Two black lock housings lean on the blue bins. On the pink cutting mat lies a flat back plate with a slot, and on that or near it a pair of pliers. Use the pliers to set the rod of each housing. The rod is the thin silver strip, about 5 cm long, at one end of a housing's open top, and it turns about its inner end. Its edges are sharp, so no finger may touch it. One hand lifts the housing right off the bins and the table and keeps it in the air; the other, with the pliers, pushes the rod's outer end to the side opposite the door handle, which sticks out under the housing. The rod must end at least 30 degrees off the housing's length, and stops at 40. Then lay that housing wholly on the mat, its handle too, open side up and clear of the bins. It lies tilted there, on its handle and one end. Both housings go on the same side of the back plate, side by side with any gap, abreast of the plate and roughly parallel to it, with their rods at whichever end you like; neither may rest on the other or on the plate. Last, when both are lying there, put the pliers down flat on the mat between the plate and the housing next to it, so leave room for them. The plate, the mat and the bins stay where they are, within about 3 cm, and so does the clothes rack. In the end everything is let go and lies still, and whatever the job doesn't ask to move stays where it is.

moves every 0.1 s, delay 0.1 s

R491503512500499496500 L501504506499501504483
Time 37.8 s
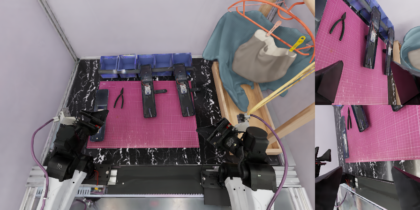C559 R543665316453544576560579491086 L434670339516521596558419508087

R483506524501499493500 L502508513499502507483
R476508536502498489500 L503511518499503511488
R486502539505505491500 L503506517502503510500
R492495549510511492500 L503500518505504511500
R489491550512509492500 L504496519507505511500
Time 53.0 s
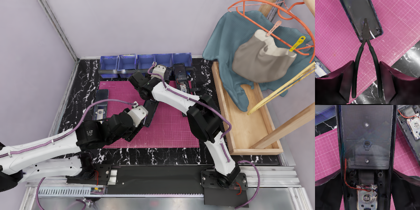C559 R497687386531559575592501461070 L470675329541566563570522432047

R517492494502506495490 L496511495496498505490
R515493495502505494490 L494511496496497505490
R513493497502503494490 L492510498496497505490
R513492497502503494490 L492510498496497505490
R513493497501503494490 L492511497496497505490
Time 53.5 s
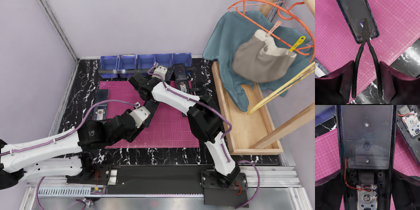C559 R498686385533558574591502458070 L471674328541567562569522431047

R512493497501503495490 L492512497496497505490
R510495498501502496490 L493510498497497504490
R506498499500501497490 L494507499498498503490
R503500500 L496504499
R501503500 L498502500
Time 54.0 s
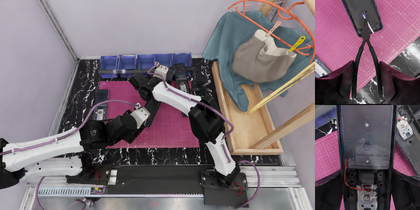C559 R501684384537556574590499456070 L469677327537570561570522432047

R500504500
R499503500
R499503501
R499503501 L504510499
R499503501 L507519497
R499503501 L510526496
R499503501 L512531495
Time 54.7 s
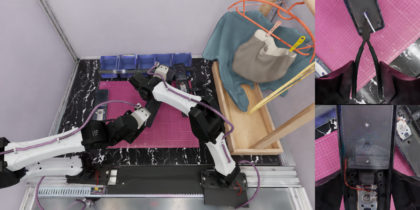C559 R502684384538556574589498455070 L470679327536570561570523433047

R499503501 L511527498
R499503501 L510522502
R499503500 L508517504501500497490
R499502500 L506515504501500497490
R499502500 L502512504
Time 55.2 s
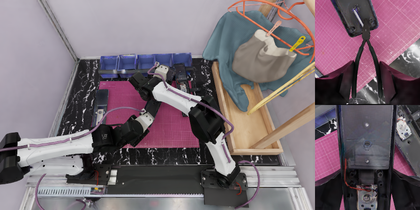C559 R502684384538556574589498455070 L472687326535571561570523432047

R499502501 L499509502
R499502500 L495507502
R499502500 L492507503
R499502500 L488507503
R499502500 L487506503
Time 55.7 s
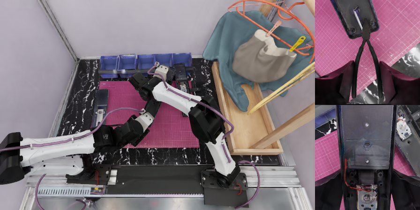C559 R502684384538556574589498455070 L472688328535570562571522434047

R499502500 L488505502500503500490
R499502500 L489504501500504500490
R499502500 L491505500500504500490
R499502500 L491505500499505501490
R499502500 L491505501499505501490
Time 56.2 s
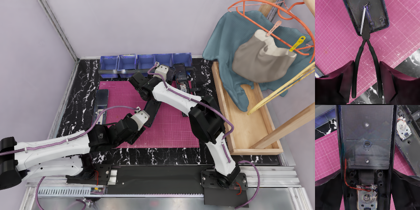C559 R502684384538556574589499455070 L468688330535569563573522435047

R499502500 L491505501499504501490
R499502500 L493506499499504501490
R499502500 L494506498500504502490
R499502500 L495507498500503502490
R500502500 L495507498500503502490
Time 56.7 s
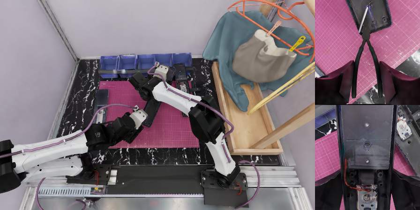C559 R502684384538555574589499455070 L467688330536570562572521434047

R499502500 L495507498500503502490
R500502500 L495507498500503502490
R499502500 L497505498
R500502500 L500502498
L503500499
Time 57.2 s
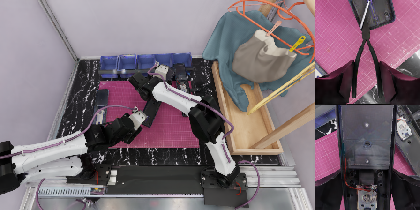C559 R502684384538555574589499455070 L465689330535570562571523433047

R499502500 L503500499
R499502500 L503500500
L502500500
hold
hold
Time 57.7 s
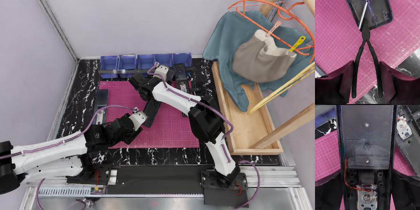C559 R502684384538556574589498455070 L466689330537570561570523432047

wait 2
R498499499 L496490489
R498500499499499501490 L491481478
R498500499 L490481480
R493504495495495501490 L485472482
R488506491491492502490 L480465488500495501490
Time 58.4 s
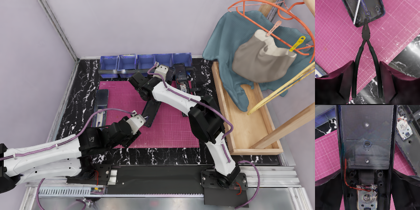C559 R501684384537556574590498456070 L465687325540570559568522430047

R482510487486487502490 L475457491500495501490
R476512483482484503490 L472451493501496500490
R480511485485486502490 L476465496500496502490
R478514482483485503490 L481481497500497504490
R476517479481483503490 L487494498499497505490
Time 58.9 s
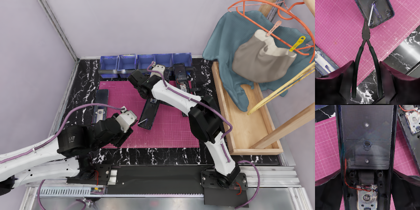C559 R496686382527566570594495467070 L460673322542568561569520431047

R473518476478481503490 L490498499499497505490
R469518475477479504490 L493495501500497503490
R468519473476479505490 L495494502500497502490
R468519470475478505490 L497493502
R470520469475479505490 L498493502
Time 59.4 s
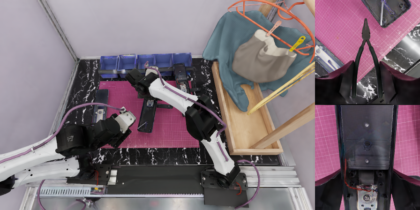C559 R489690377514580558599493486070 L457673321538571560569522431047

R471522469475480504490 L499496502
R476525473479484504490
R481527477483488503490
R487523479487491503490
R490520483490494503490
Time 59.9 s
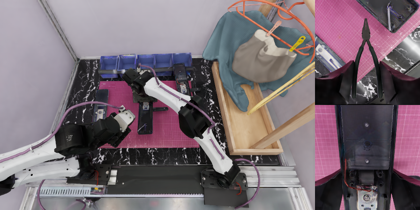C559 R481698374505589545600493503070 L456672322536570561570522432047

R489517486492495504490
R489516487493496505490
R489518488492496505490
R489521487492497504490
R490524486491497503490
